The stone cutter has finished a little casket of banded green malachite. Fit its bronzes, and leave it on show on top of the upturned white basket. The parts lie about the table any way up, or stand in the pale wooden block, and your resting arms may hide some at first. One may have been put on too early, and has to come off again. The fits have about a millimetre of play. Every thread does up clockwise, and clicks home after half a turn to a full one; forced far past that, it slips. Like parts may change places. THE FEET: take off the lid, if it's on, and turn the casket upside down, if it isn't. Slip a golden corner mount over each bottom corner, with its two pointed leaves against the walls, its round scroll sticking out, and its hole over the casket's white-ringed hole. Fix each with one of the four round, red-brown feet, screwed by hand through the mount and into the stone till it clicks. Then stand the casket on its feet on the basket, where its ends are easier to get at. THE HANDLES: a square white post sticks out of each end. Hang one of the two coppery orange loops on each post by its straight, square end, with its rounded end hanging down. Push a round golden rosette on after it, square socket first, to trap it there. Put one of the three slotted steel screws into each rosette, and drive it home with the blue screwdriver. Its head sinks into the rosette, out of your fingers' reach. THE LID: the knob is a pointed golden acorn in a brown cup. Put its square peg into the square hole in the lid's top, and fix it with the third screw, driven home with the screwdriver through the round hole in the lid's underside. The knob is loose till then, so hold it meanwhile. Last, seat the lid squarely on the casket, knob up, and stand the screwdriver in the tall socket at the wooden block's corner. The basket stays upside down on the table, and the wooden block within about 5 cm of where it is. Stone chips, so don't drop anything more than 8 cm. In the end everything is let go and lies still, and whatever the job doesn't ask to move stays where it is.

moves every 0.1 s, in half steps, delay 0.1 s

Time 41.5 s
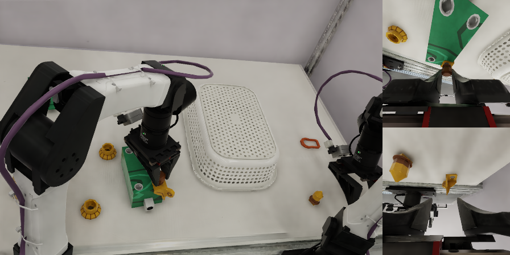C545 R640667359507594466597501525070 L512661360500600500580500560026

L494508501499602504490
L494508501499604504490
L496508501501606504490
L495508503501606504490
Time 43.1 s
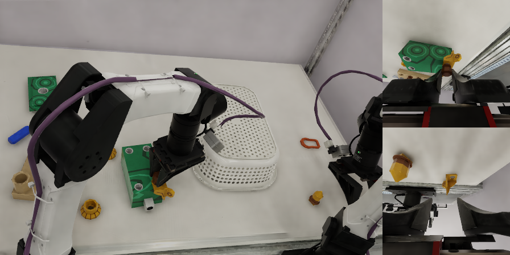C545 R640667359507594466597501525070 L513662359500600499545499411026

L504508499502564500490
L502508498502542500490
L502508500502528498490
L504506501502520498490
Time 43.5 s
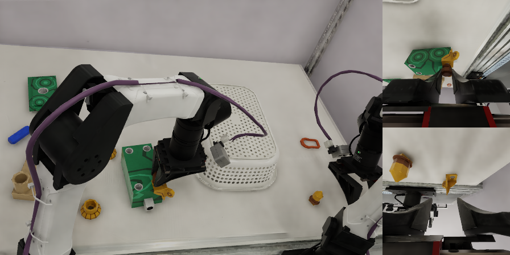C545 R640667359507594466597501525070 L512662359499600499525499403026

L504506501500516498490
L504506503500512498490
L504506501500512498490
L504506501500512498490
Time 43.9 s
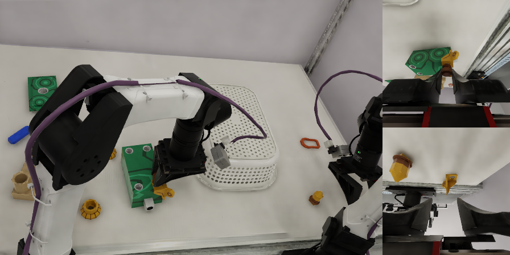C545 R640667359507594466597501525070 L512662359499600499523499403026

L504506501500512498490
L504506501500512498490
L504506501500510498490
L504506501500510498490
L504506501500510498490
L504506501500510498490
L504506503502534498490
L503506505502556498490
L503506505502580498490
L503506505502592498490
L503506505502598498490
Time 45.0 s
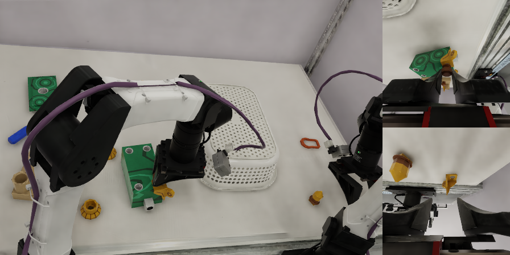C545 R640667359507594466597501525070 L512662359499600499498499400026

L504506503502600500490
L504506503502600500490
L504506503500600500490
L504506501500600500490
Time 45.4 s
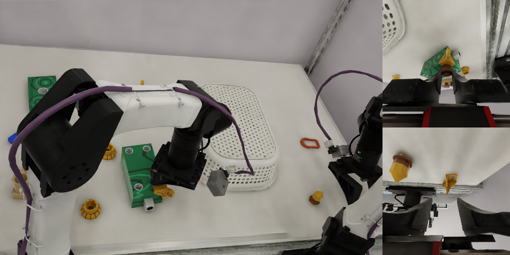C545 R640667359507594466597501525070 L512662359500600500458500409026

L504506501500598500490
L504506501502600500490
L504506499502600502490
L502506498502598502490
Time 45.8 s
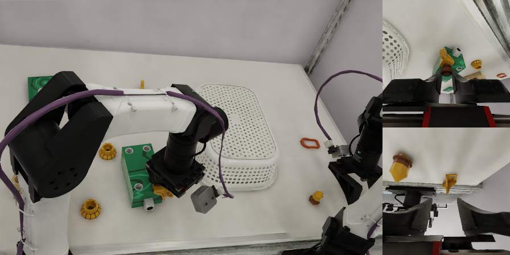C545 R640667359507594466597501525070 L512662358500600500428500430026

L502506498502594502490
L501506496500576502490
L497506495500558502490
L499506494500538502490
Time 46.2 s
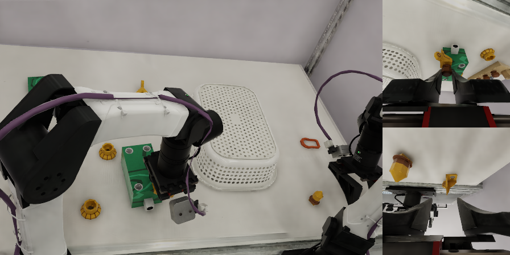C545 R640667359507594466597501525070 L512663358499600501407500463026

L499506496498526500490
L499504496498516500490
L499504496498514500490
L499504496498510500490
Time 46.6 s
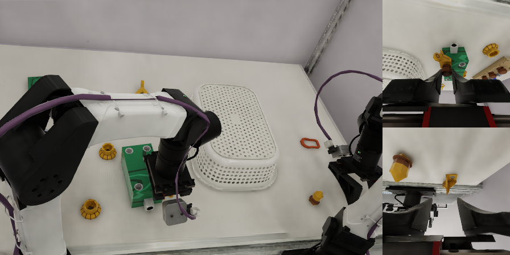C545 R640667359507594466597501525070 L512663358499600501405500469026

L499504496498510500490
L499504496498510500490
L499504496498510500490
L499504496498510500490
L499504496498510500490
L499504496498508500490
L499504496498508500490
L499504496498508500490
L499504496498508500531
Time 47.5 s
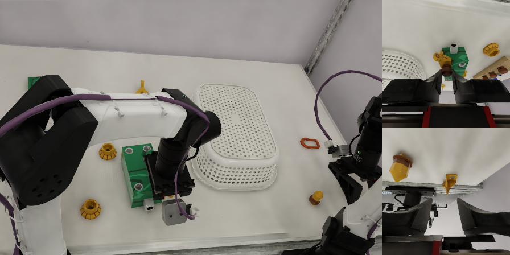C545 R640667359507594466597501525070 L512663358499600501404499471026

L499504496498508500531
L499504496498506500529
L504496501
L506492503
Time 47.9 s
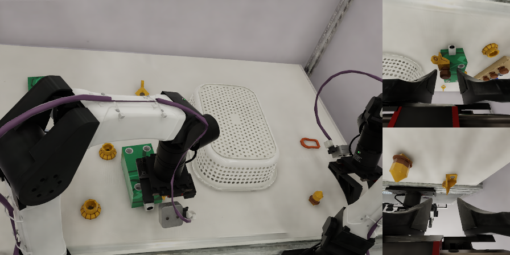C545 R640667359507594466597501525070 L511664358498600500404498474056

L506492503
L506492503
L504490503499486496500
L502488502499474496500
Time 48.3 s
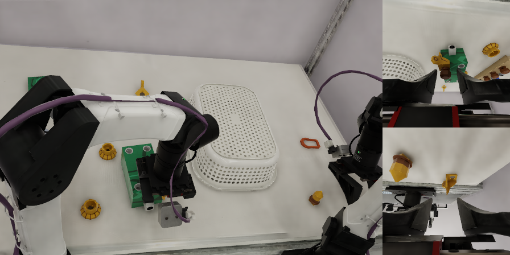C545 R640667359507594466597501525070 L511664358498600500403498474056

L502488500499438496500
L498492498498406498500
L499496494498370500500
L500500490496348501500
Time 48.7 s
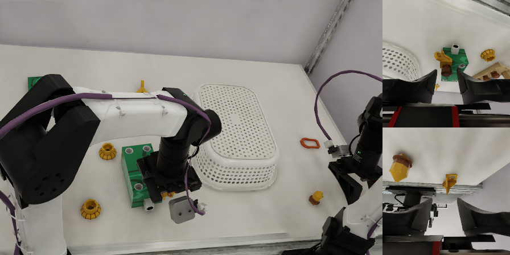C545 R640667359507594466597501525070 L512663359501600500416501445056

L504498488496336501500
L504496488496332499500
L504496488496330499500
L502496490496330501500
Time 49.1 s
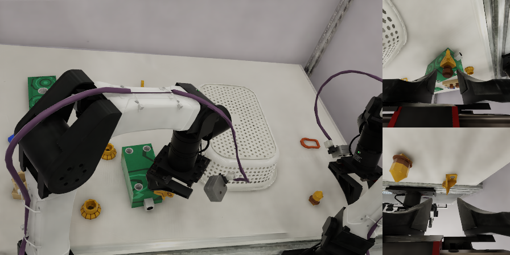C545 R640667359507594466597501525070 L513663359502600500465501406056

L501496494494330501500
L505496497494330501500
L505496497496330499500
L506496499496330499500
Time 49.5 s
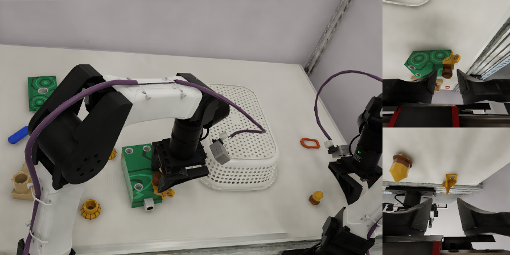C545 R640667359507594466597501525070 L513663360502600500549499413056

L506496499496330499500
L508496503496330499500
L507496505496330499500
L507496505496330499500
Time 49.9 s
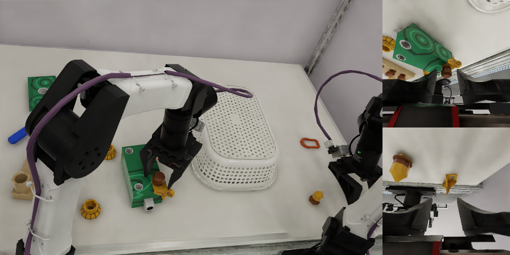C545 R640667359507594466597501525070 L513663362503600500596497471056

L503496505496328499500
L498496500498328500500
L496490499500332500500
L495486503502336500500
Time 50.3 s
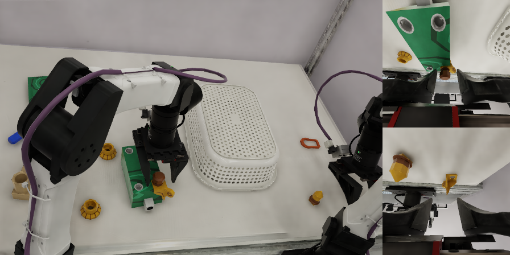C545 R640667359507594466597501525070 L512665361501600498593500538056

L494488501504370501500
L490492496504402501500
L492496497504440501500
L496494501504462501500
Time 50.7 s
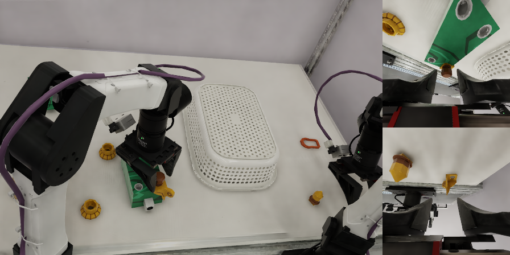C545 R640667359507594466597501525070 L511664360501600498558501582056

L499494506504478501500
L497496506504486501500
L497496504504490501500
L497496504504492501500
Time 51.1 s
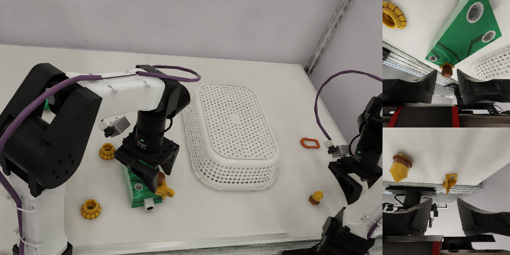C545 R640667359507594466597501525070 L511663360501600498550501587056

L497496504504494501500
L496496501
L496498501
L496500501
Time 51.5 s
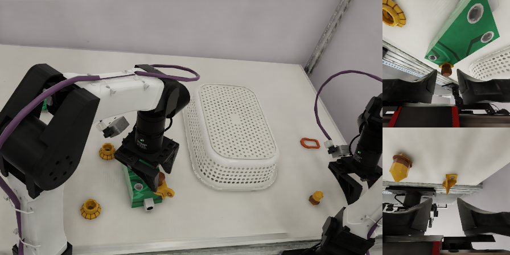C545 R640667359507594466597501525070 L511663360502600499547499588056

L496502501
hold
hold
hold
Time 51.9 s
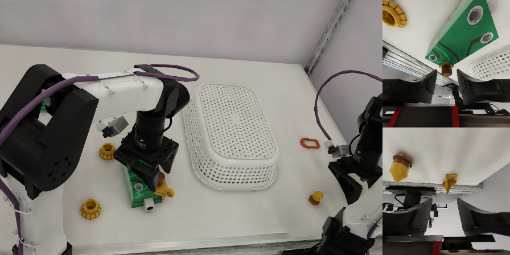C545 R640667359507594466597501525070 L511663360501600500546499589056

hold
hold
L499502496495506503496
L495502491493510505500
L499502496491512505490
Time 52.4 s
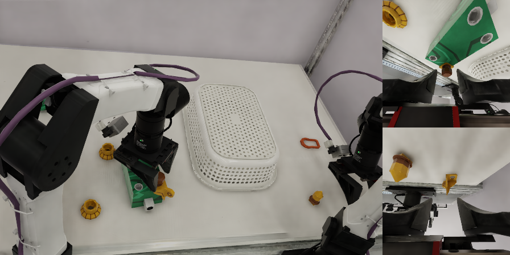C545 R640667359507594466597501525070 L511663361501600500547499588053

L502502500491514505492
L502502502491510505460
L502502500493508505460
L498500498493506505465
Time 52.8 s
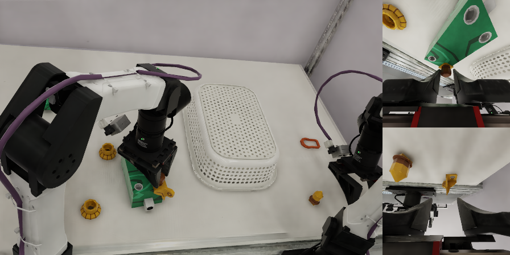C545 R640667359507594466597501525070 L511663361500600499550501587027

L498500498493506503474
L498500498493506503474
L499500496495504503474
hold
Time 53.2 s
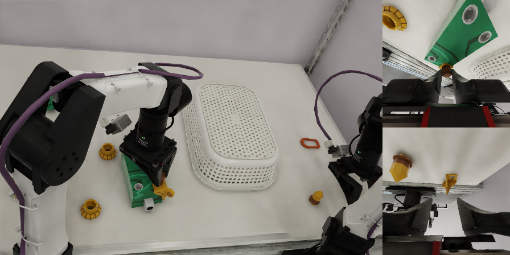C545 R640667359507594466597501525070 L511663361499600497551503586027

hold
hold
hold
L503500505511522496490
L510502514526546490490
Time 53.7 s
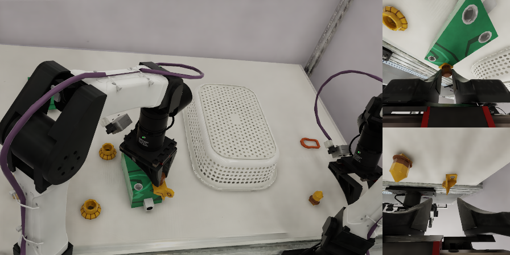C545 R640667359507594466597501525070 L511663361499600497552503585027

L509502509530568487490
L506504503533582485490
L502504500524588488490
L503506496513590492490
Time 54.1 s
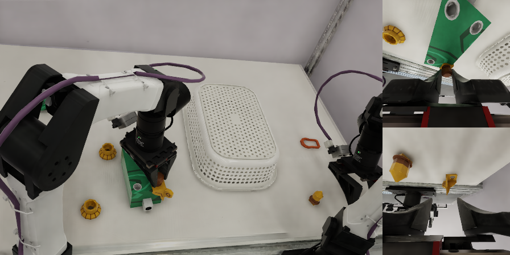C545 R640667359507594466597501525070 L510663360505600505576493564027

L504506499509590495490
L506506501505590497490
L512504504503590496490
L514504504503590496490
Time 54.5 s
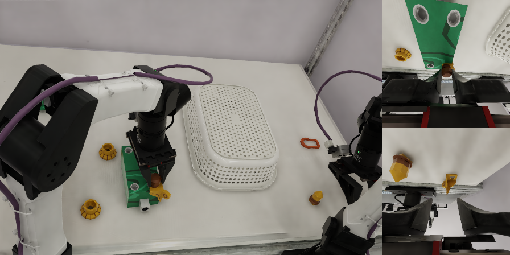C545 R640667359507594466597501525070 L510663360508600504595491529027

L512504504503588496490
L512504504503588494490
L512504504503588494490
L512504504505590495490
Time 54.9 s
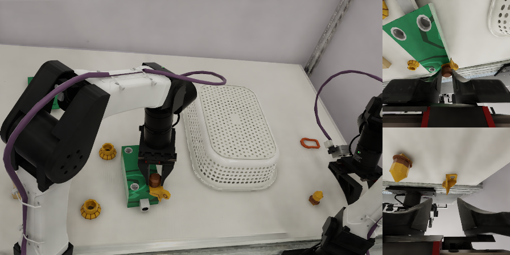C545 R640667359507594466597501525070 L510663360510600499599490490027

L514504504505588495490
L513504506505586495490
L517504507505568497490
L519504507505552495490
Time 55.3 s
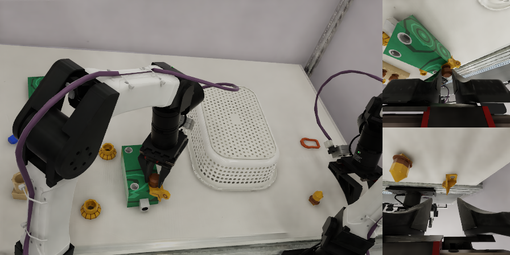C545 R640667359507594466597501525070 L511663359509599495590490458027

L521504505505534495490
L521504505503520492490
L521504505503512492490
L521504505503508492490
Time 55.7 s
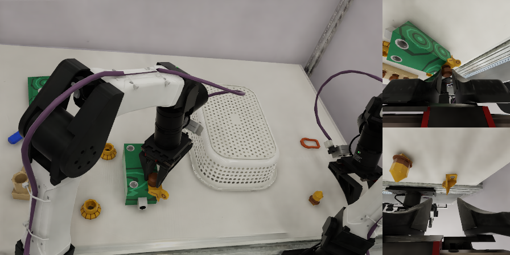C545 R640667359507594466597501525070 L510663360507600494583491445027

L521504505505506493490
L521504505505506493490
L519504505503506492490
L519504505503504494490
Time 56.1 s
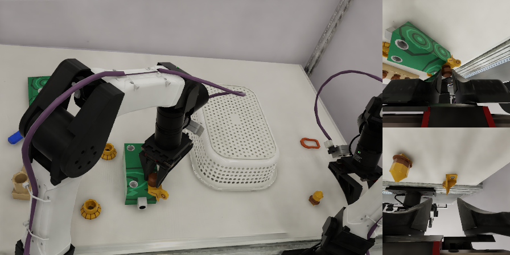C545 R640667359507594466597501525070 L510663360507600494581491442027

L519504505503502492490
L517504505501500494490
L514504504501498494490
L512504504
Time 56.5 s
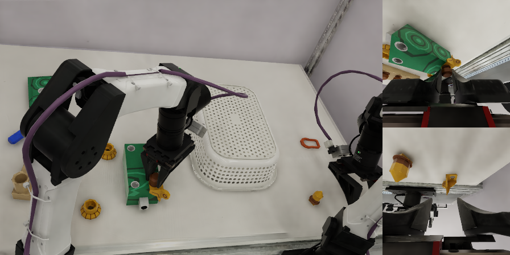C545 R640667359507594466597501525070 L511663360507600495580491441027

L512504504
L510504504
L510504504
L510504504
L508504503
L508504503
L508504503
L508504503
L506504503
L506504503
L506504503
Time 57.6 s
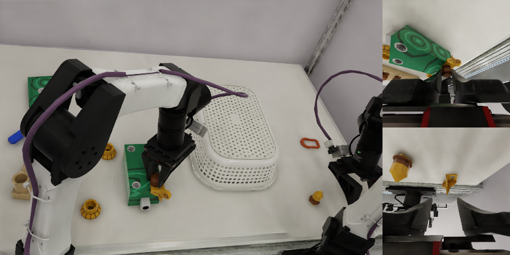C545 R640667359507594466597501525070 L512663360509599495580490441027

L506504503
L504504503
L504504503
L504504503
L504504503
L502504502
L502504502
L502504502
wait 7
L500502500500492500490
L500502500500484500490
L498500502500480500490
L498500502500480500490
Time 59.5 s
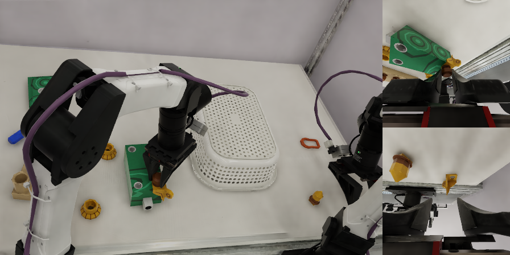C545 R640667359507594466597501525070 L513663360510599495582489443027

L492500499500484502490
L490500498500488502490
L488500498499490504526
L488500498499492504526
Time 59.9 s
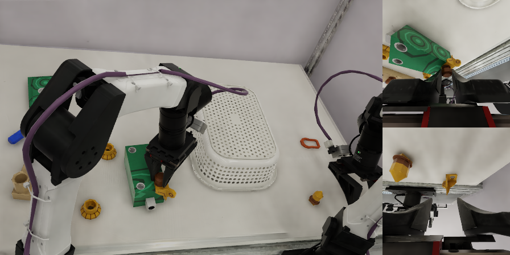C545 R640667359507594466597501525070 L514663360511599496584488447027

L486500498499492504524
L473496490496494510500
L466494483494496513500
L466492485496498514500
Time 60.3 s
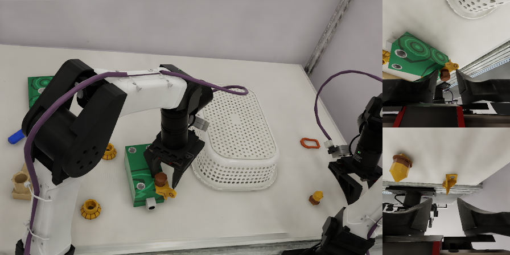C545 R640667359507594466597501525070 L517664362516599498585486449052

L468492483496498512500
R511510506502490498500 L472492484496500510500
R524520512507480495500 L480492487497500508500
R523532508507482495500 L487492494
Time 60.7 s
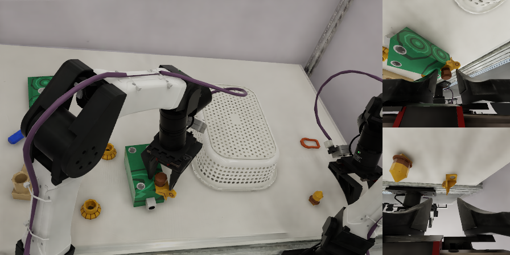C545 R641667360508594466597501526070 L515665360512599497585488449052

R520538499505488495500 L496492501
R515534494503494496500 L501492506
R513530492 L505492509
R511522494500498498500 L505494509
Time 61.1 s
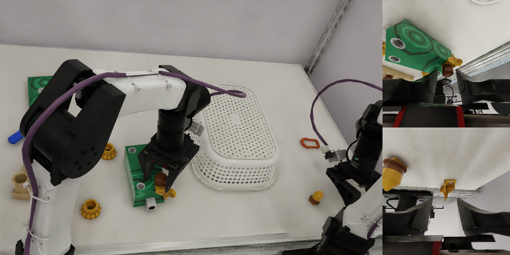C545 R642672359510594468595500530070 L513664359509599495586489450052

R507518491498498500500 L505496507
R509512495 L500488500500500500500
R507510495 L495478493496500501500
R507508495 L493456495
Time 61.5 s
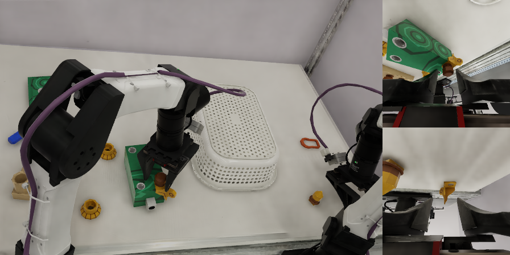C545 R642673358510594468595500530070 L512663359509599495586489450052

R505506495 L492438499
R505506495 L499440506503502496500
R505506495 L503450509505502497500
R505506497 L502472502
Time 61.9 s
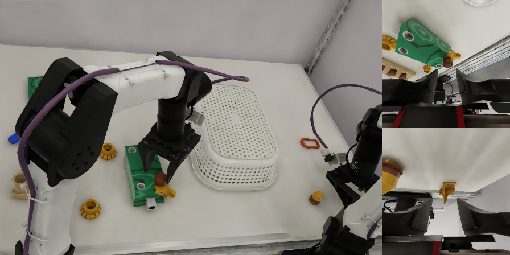C545 R642673358510594468595500531070 L512656360510599496586489451052

R503506496 L502488500
R502504498
hold
hold
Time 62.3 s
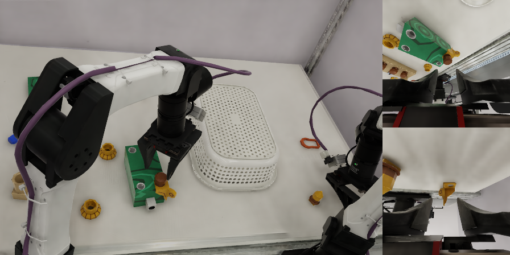C545 R643674357510594467595500531070 L512654360510599497586489451052

hold
L504498503
L504500503
hold
hold
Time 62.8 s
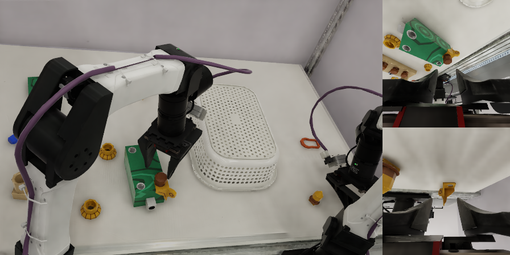C545 R643674357510594467595500531070 L512653361511599497586489450052

hold
hold
hold
R500498502500500500460
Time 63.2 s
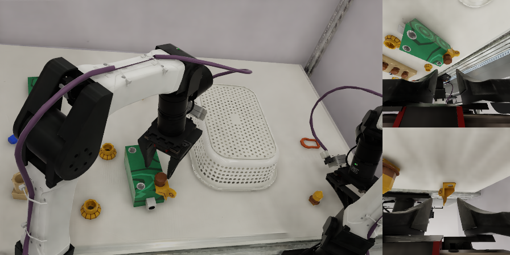C545 R643674357510594467595500531070 L512653361511599497586489450052

R500498502500500500460
R500498502500500500460
R500498502500500500469
R500498502500500500473
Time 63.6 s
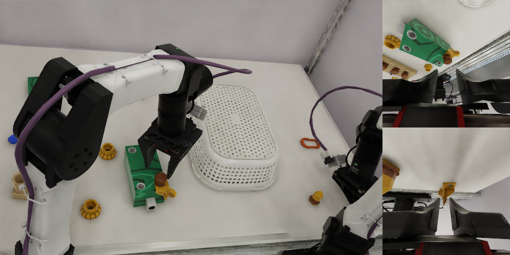C545 R643674357510594467595500531013 L512653361511599497586489450052

R500498502500500500488
R500498502500500500489
R500498502500500498489
R500498502500500500489
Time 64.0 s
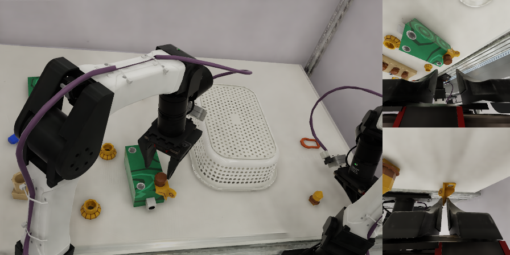C545 R643674357510594467595501531012 L512654361511599497586489450052

R497488495498500502490
R496478487494500501490
R496458489
R495442493
R502444502502500498490
R503454507507500497490
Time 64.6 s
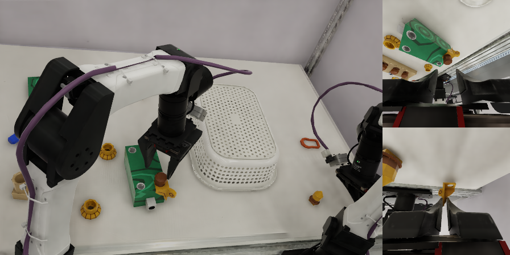C545 R643669357509593465595502531012 L512654361510599497586489450052

R502470502507500497490
R500482500
R500488500
R500490500
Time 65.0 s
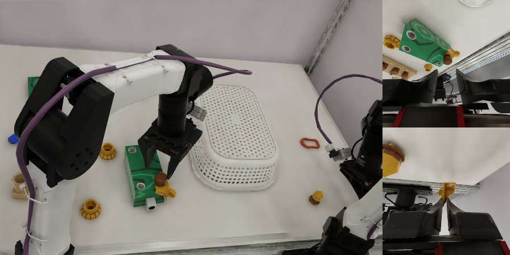C545 R643667357510594466595501531012 L512654361510599497586489450052

R500490502
R500490502
R500490502
R502494500
hold
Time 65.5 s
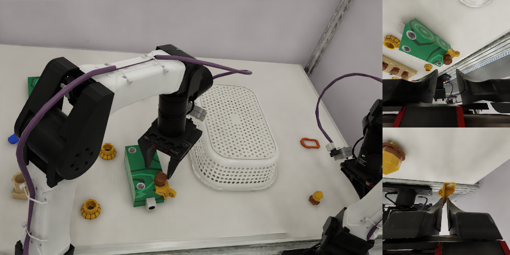C545 R643666357511594468595500531012 L512654361510599497586489450052

hold
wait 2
R495486493495500503490 L510498516511510492500
R488472484491502507490 L521496532525522484500
R470448485494504515490 L537486546545542473500
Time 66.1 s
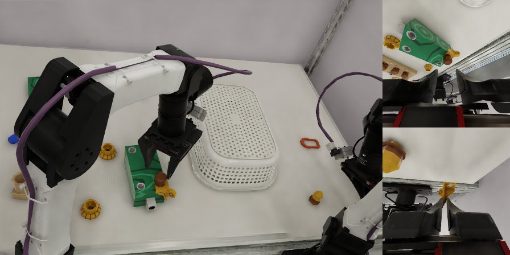C545 R643664357510594467595501531012 L513654361511599498584489448052

R451432488496508524490 L550474558565556462500
R403428509506518550490 L558456558578568453500
R358432528513526571490 L568440559587574449500
R321440545516528590490 L572436558589578447494
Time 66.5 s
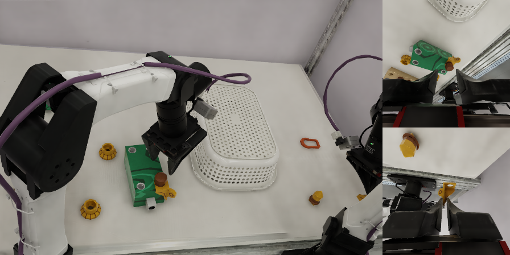C545 R636654360497595470595511527012 L516652367529594518567494426052

R299444558519530600490 L575438554589580447494
R295442565520532604490 L575438548589580447493
R299440572520532606490 L576430546592582445500
R301438582522532607490 L574422544594582442500
